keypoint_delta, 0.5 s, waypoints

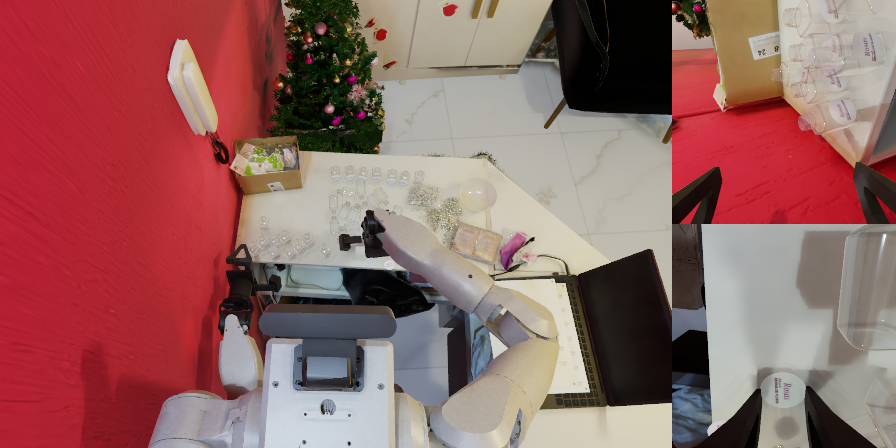R 96 1360 486, 0 100 -2, -8 2 100, 29. L -267 1272 433, -1 39 92, 0 92 -39, 90. Camera 1372, -1 92 39, 100 1 0

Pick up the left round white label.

R547419510512500506490501492 L500500500500496502500504498
